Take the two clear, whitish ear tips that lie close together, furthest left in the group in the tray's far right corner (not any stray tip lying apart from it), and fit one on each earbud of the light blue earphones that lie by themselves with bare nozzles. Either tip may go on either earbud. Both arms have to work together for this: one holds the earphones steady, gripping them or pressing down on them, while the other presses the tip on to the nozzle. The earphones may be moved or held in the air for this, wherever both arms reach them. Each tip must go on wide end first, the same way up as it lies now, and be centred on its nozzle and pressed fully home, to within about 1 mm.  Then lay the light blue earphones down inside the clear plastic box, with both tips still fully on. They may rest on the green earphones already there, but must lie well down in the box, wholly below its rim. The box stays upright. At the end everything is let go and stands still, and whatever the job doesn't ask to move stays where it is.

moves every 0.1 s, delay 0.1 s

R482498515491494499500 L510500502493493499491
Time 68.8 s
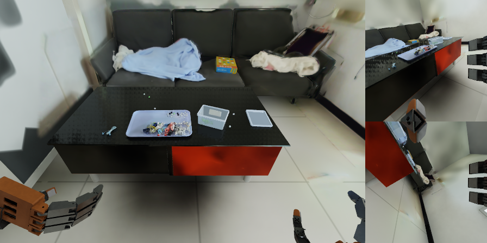C537 R609646317502539592400500502114e606642227 L393642337498537593594468515121e360626263 E500537

R462496530482488499500 L521499505486487497491
R448494538478483499500 L528497508484484495500e514507500
R443494542475481498500 L531497509482482495500e515507499
R441491542474480498500 L532496510481482494495
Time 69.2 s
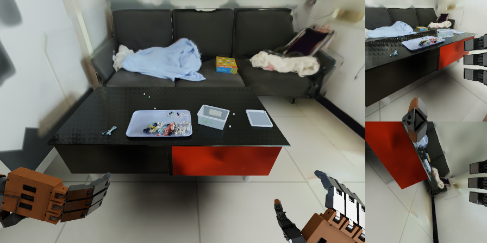C537 R593644330489563577401501484114e611640221 L401642338481557580587471541113e366629263 E500537

R442491540473481498500 L533498509481482493495
R440489537473482498500 L533498510481482492500
R438487534474482498500 L533498509480482491500
R436484530474482499500 L533498510481483490495
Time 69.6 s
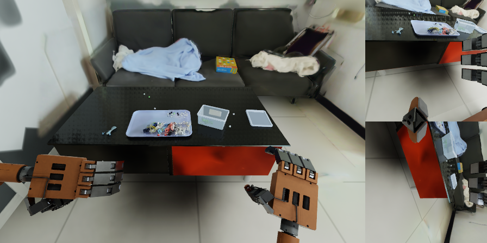C537 R570641347480590539408496460114e610639220 L414642341470581550568481571107e377633264 E500537

R433481527473483500500 L533498510481483489495
R427475522472487502500 L533498509481484487500
R418469520469489501500e416487582 L533498509482484486500
R412464515469490501500e419475598 L530498509484486487495
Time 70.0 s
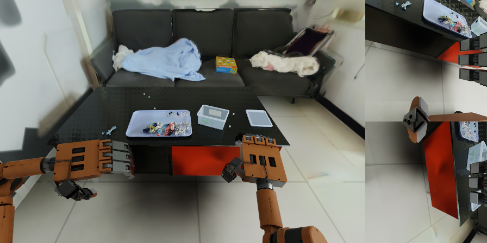C537 R552638356482598504414486451114e590640227 L426642345476595520548493588101e388635265 E500537

R413463508471491500500e424459595 L527499508486488489495
R441472503484495503500 L519499505490492492500
R471486501491499500500 L512499503495495495500
R485494499495499500500e496490521 L506498502498498498500
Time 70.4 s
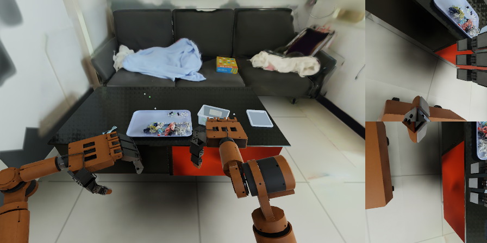C537 R523626361484592465418468453114e561628260 L437642348491599495531507595095e399637263 E500537

R493495499e504498511 L502499501
R497498499 L501499501
R496499499 L502499501
R496499499 L502498500
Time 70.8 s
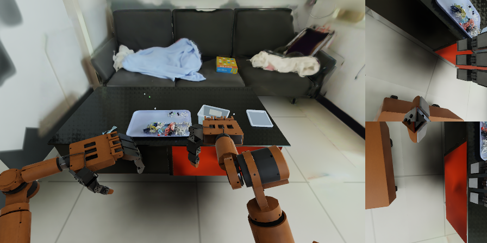C537 R521625361484591463418466453114e560626265 L438642348492599493530509595095e400637263 E500537

R497498498 L501498500
R498499499
R498500500
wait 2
B504502500
B509505501
B513507501
B516509500
B517510500
B517510500
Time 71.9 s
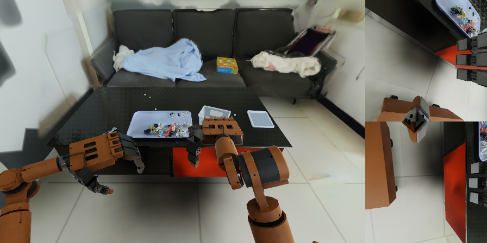C538 R520627360484591463418466453114e559627264 L437643347492599493530509595095e399638262 E500537

B517510500
B517510500
B517510500
B517510500
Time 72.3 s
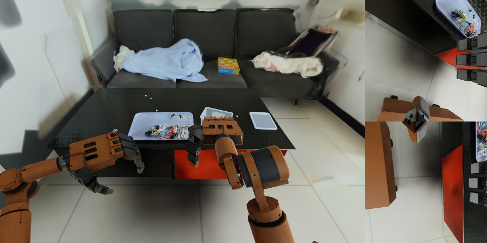C537 R523630360484591463418466453114e563630264 L440646348492599493530509595095e402642263 E500537

B517510500
B517510500
B517510500
B517510500
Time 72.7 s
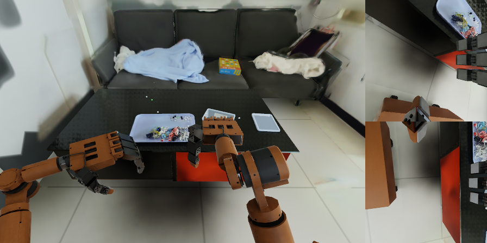C538 R523629357484591463418466453114e562630262 L440646345492599493530509595095e402641260 E500537

B517510500
B517510500
B517510500
B517510500
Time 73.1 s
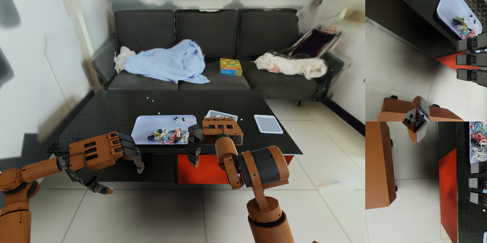C537 R520627360484591463418466453114e560627264 L437643347492599493529509595095e399639262 E500537

B517510500
B517510500
B517510500
B517509500
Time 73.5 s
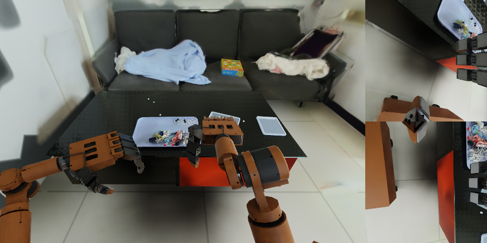C537 R521627360484591463418466453114e561627264 L438643347492599493530509595095e400639261 E500537

B517509500
B517510500
B517510500
B517510500
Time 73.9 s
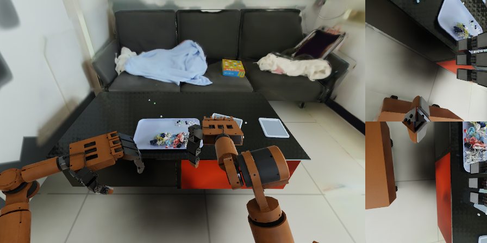C537 R519628358484591463418466453114e559628262 L436644346492599493530509595095e398640261 E500537

B517510500
B516510500
B516510500
B517510500
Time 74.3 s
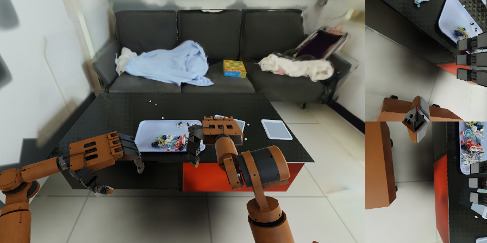C538 R518627359484591463418466453114e558628264 L435644346492599493529509595095e398639261 E500537

B517510500
B517510500
B517510500
B517510500
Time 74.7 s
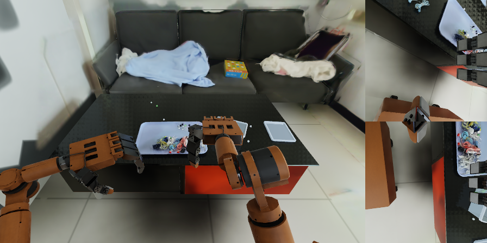C537 R519627360484591463418466453114e559627265 L436643348492599493530509595095e398639262 E500537

B517510500
B517510500
B517510500
B517510500
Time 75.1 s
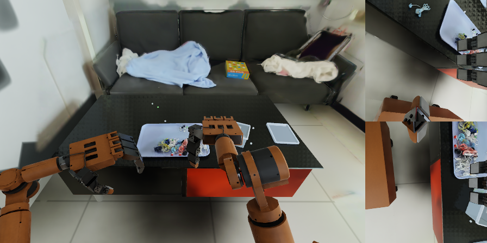C538 R519628358484591463418466453114e559628263 L436644346492599493530509595095e398640260 E500537

B517510500
B517509500
B517509500
B517510500
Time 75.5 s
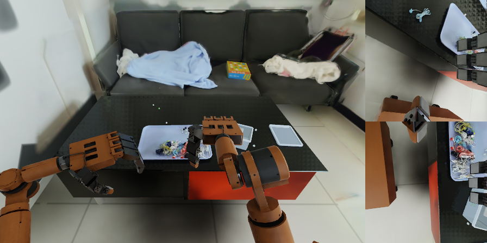C537 R519627361484591463418466454114e558627265 L436643349492599494531509595095e398638264 E500537

B517510500
B517510500
B517510500
B517510500
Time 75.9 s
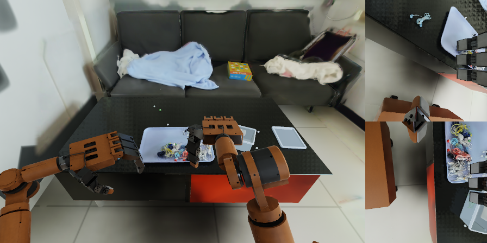C538 R518629359484591463418466453114e558629264 L436645347492599493530509595095e398641262 E500537

B517510500
B517510500
B517510500
B516510500
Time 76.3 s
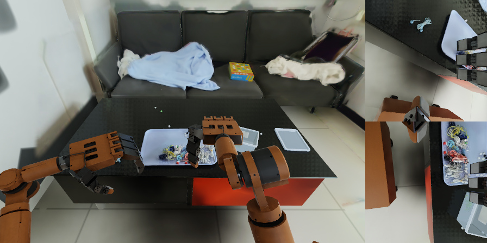C538 R520629359484591463418466453114e560630264 L437646347492599493530509595095e400641261 E500537

B516510500
B516510500
B517510500
B517510500
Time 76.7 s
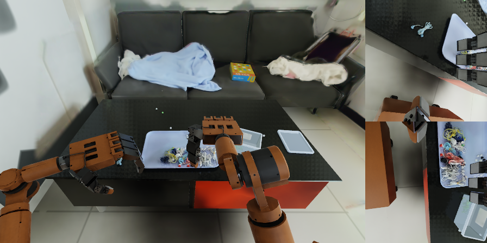C538 R521628360484591462419466453114e561628264 L438644347492599493529509595095e400640261 E500537

B517510500
B517510500
B517509500
B517509500
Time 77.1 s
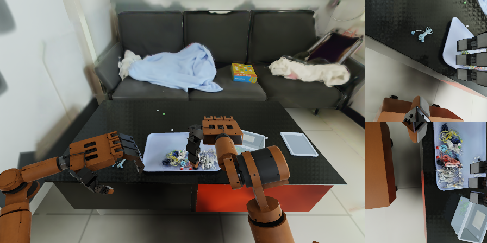C537 R518627360484591462419466452114e559628265 L435644347492599493529509595095e398639262 E500537

B517510500
B517510500
B517510500
B517510500
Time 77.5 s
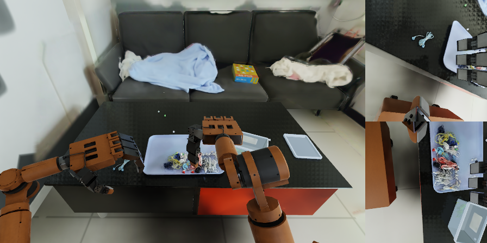C537 R518625360483591463418466454114e556625264 L435641348492599494531509595095e396636264 E500537

B517510500
B517510500
B517510500
B517510500
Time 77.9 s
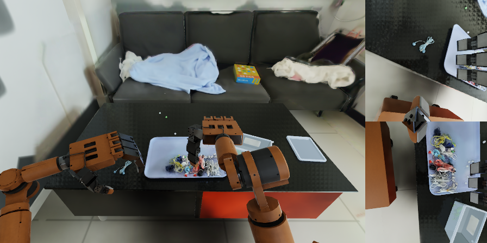C537 R520627362484591462419466453114e560627266 L437643349492599493529509595095e400639263 E500537

B517510500
B517510500
B517510500
B517510500
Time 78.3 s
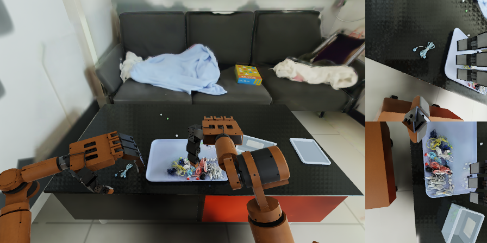C538 R524630359484591463418466453114e564630263 L441646346492599493530509595095e403642261 E500537

B517510500
B517510500
B517510500
B517510500
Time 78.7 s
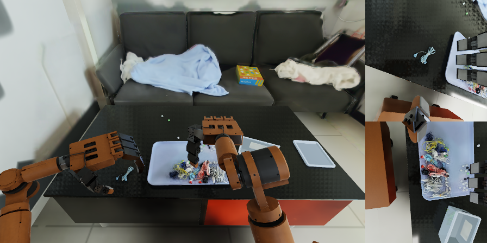C538 R520627360483591463418466454114e559628264 L437644348492599494531509595095e399639264 E500537

B517510500
B517510500
B517509500
B517509500
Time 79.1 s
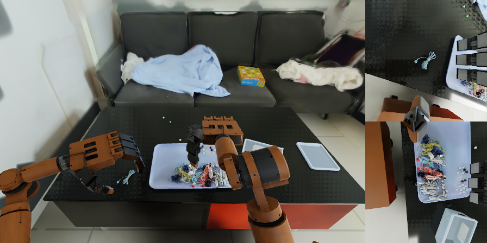C538 R515629358484591463418466453114e555629262 L432645345492599493530509595095e395641260 E500537

B517509500
B517510500
B516510500
B516510500
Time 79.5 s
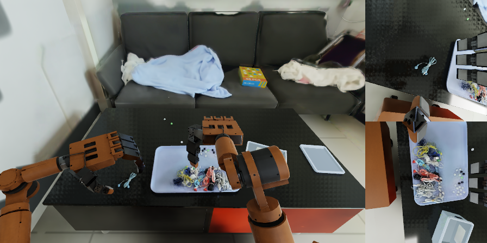C538 R519628361484591462419466453114e559628265 L436644348492599493529509595095e398640262 E500537

B517510500
B517510500
B517510500
B517510500
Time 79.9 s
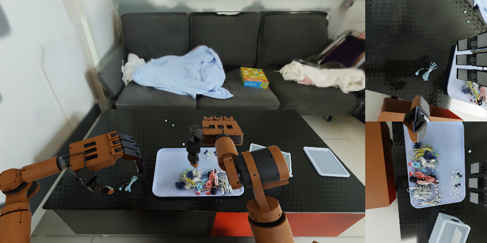C537 R518627360484591463418466453114e558627265 L435643347492599493530509595095e398639262 E500537

B517510500
B517510500
B517510500
B517510500
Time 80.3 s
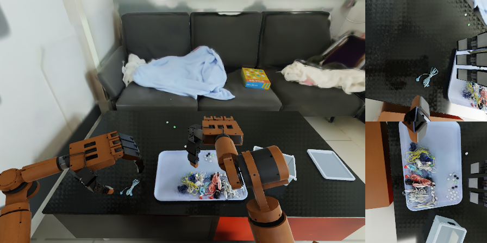C538 R521628358484591462419466452114e562628262 L438644344492599493529509595095e402640258 E500537

B517510500
B517510500
B512507500
B508505500
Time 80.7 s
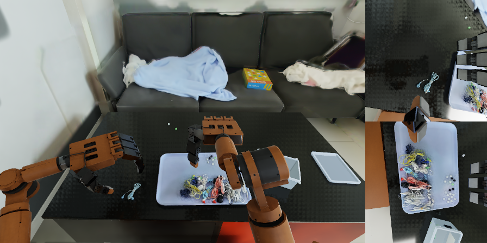C537 R521628361484591463418466453114e561629266 L438645348492599493530509595095e401640263 E500537

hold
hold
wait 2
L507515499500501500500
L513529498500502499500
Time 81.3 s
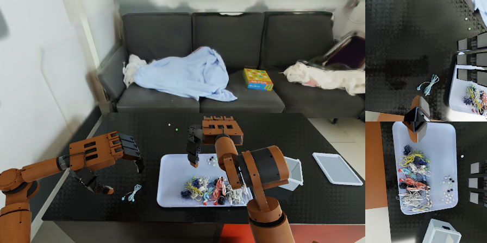C538 R519628357484591463418466453114e559628262 L437645345492600494530508595095e399640259 E500537

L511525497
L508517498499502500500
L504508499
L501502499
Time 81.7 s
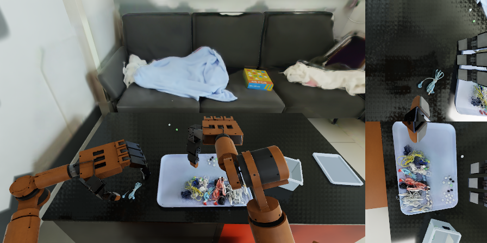C538 R519628357484591463418466453114e559628262 L441655344492599493533509594095e401641257 E500537

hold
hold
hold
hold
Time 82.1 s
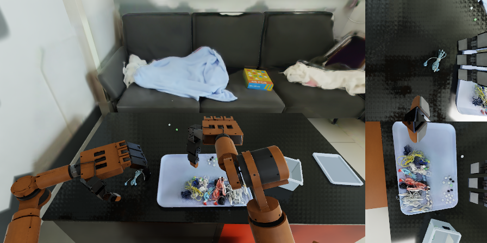C538 R519628357484591463418466453114e559628262 L441655344492599493533509594095e401641257 E500537

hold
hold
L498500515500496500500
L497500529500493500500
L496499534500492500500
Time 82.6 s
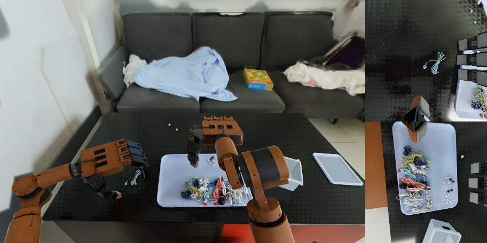C538 R519628357484591463418466453114e559628262 L441655348493600493530509595095e402640259 E500537

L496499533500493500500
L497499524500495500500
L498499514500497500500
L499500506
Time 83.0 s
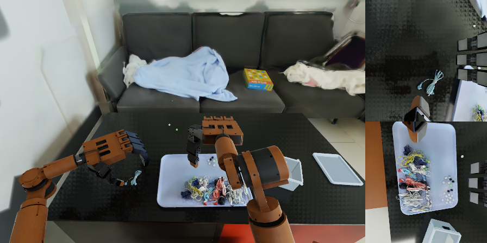C538 R519628357484591463418466453114e559628262 L439655360493600493521509597095e403638264 E500537

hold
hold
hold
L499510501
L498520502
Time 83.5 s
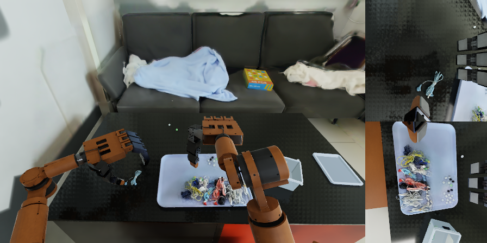C538 R519628357484591463418466453114e559628262 L439655360493600493520509598095e403638265 E500537

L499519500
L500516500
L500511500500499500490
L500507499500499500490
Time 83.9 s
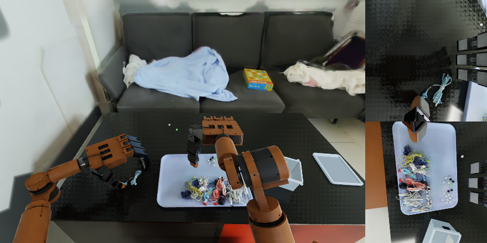C538 R519628357484591463418466453114e559628262 L438662361493599493520508598095e403638265 E500537

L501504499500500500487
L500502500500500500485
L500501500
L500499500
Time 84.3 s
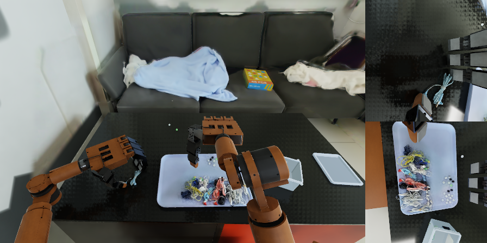C538 R519628357484591463418466453114e559628262 L439664361493600493519508598069e404638264 E500537

L500489500
L500480500
L500479500
L499482500
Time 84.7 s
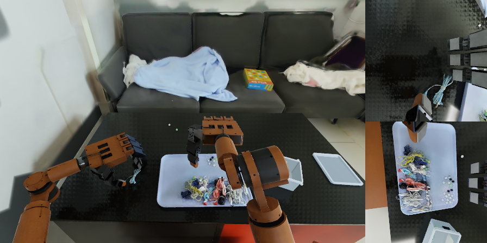C538 R519628357484591463418466453114e559628262 L439659361494600493519509598069e404638264 E500537

L500491501
hold
hold
hold
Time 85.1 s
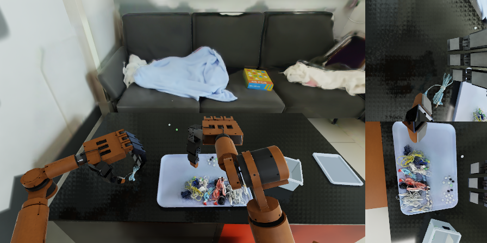C538 R519628357484591463418466453114e559628262 L439656361493600493519508598069e404638265 E500537

hold
R499502502500502500500 L502497497500489500500
R497505503500504499500 L505495494500478500500
R497507505499505498500e507497517 L507498491500471499500
R496508506499506499500e510496524 L507500490499466499500
R498508507499506498500 L507503489499465500500e561486430
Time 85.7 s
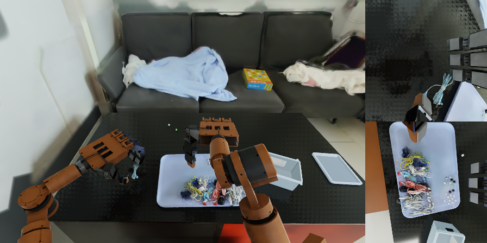C538 R517630359482591463416466458114e559627265 L441654359496600492485507599069e421639246 E500537

R498508506498506498500 L507504489499466500500e555475432
R497508506499506499495e504492519 L508507488499466499500
R496508506499506499495e508492524 L507509489499466499500
R498508507498506498500 L507513490499475498500e413529482
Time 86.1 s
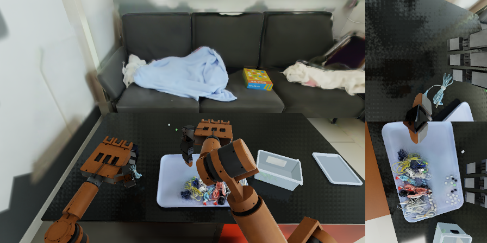C538 R515634361480591463412467467109e560625272 L443655356498600492438505578069e439633221 E500537

R497507507498506498500 L507522489497482497500e412532503
R495507506499505499500e501489517 L497523494499489502500e439519510
R496508505499505499500e504489520 L495517499501497503500
R498508506499505498500 L498508501501500501518
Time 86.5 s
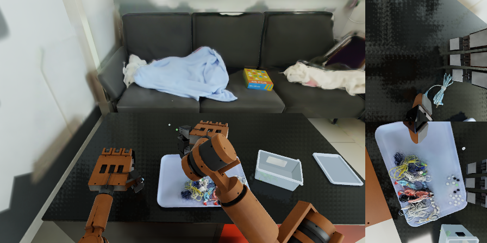C538 R513637364478590462409467474109e560621278 L445662353503599490423509564069e416640217 E500537

R497508506499505499500 L499501500500500501518
R496507505499505499495 L500491500500500500511
R497506504499505499495e501486517 L500484500500500499508
R498506504499503499500 L498480500500503499500
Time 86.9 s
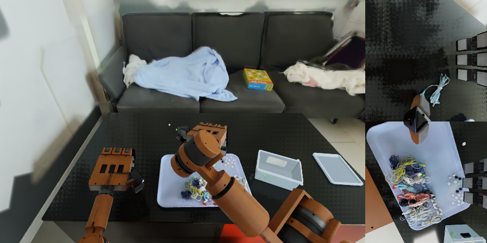C538 R512641366476590463407468483104e558616283 L445661353502600491423507564093e415640218 E500537

R499506503499502499500 L497478500499506499500
R499506502 L489486501497518498506
R499505502499501500500 L483494502496529494506e322517564
R499505501 L472505501492539499505e283482584
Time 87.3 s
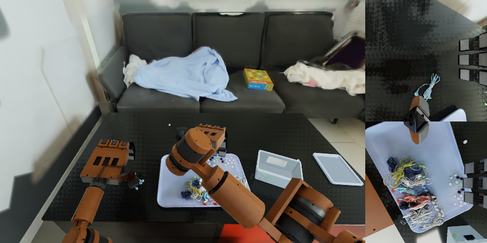C538 R512644368476590462406469486104e559613287 L444653354502600491429508570099e419639217 E500537

R499505500 L466508499490544501506e294436588
R499505500 L458505500490544503500e332401582
R499505500 L454500503492539504505e392395567
R499505500 L459495508496534504508
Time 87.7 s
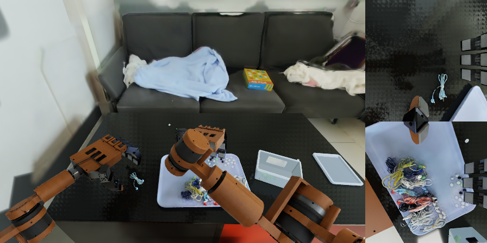C538 R511646368475589462406469487104e559612288 L432655354495598480483519597105e345619250 E500537

R499505501 L472494505497534503500
R500505501 L475496504498530503500
R500504500 L479494506499527503500e522496540
R500503500 L488496502498519502505e522507528
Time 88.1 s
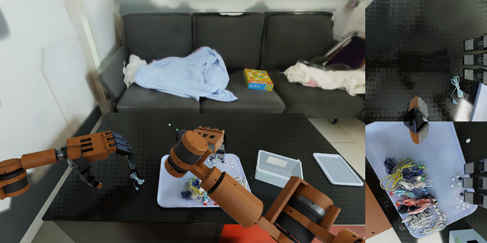C538 R511648368476589462406469487104e559612287 L419654356482596479527525593110e337597269 E500537

L493500500499511501505
L498499500500505500500
hold
hold
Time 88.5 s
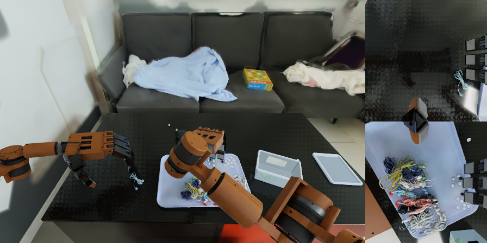C538 R511648368476589462406469487104e559613287 L416653356478596481540527588114e343599277 E500537

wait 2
R499503499
R499506499
R500508500
R500509500
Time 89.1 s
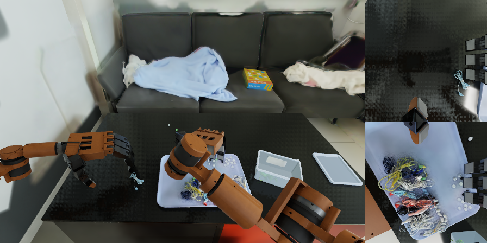C538 R511650368475589462406469487104e559613287 L416653356478596481540527587114e343599277 E500537

R500507499
R500504499
R500502500
hold
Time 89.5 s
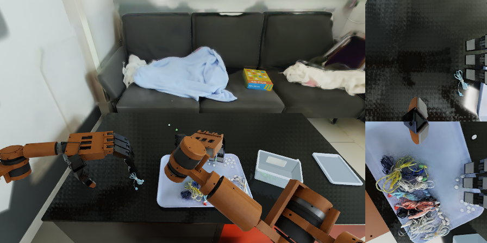C538 R511653368475589462406469487104e559614286 L416653356478596481540527587114e343599277 E500537

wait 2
R500501500
R500502501
R500502501
R501502501
hold
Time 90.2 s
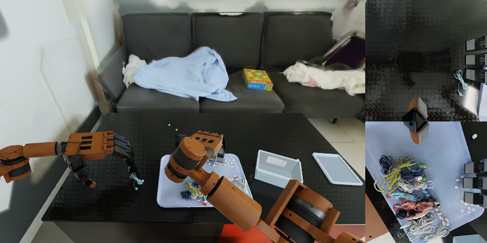C538 R511653368476589462406469487104e559614286 L416653356478596481540527587114e343599277 E500537

R500502500
R500503500
R500502500
hold
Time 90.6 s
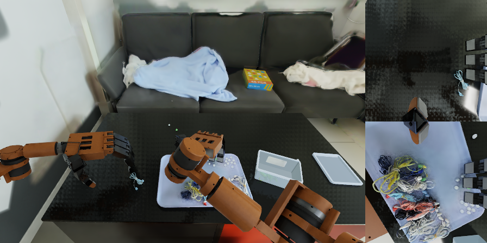C538 R511654368476589462406469487104e559614286 L416653356478596481540527587114e343599277 E500537

hold
R500499500
R500498499
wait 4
R500501500
R500502500
hold
R499502500
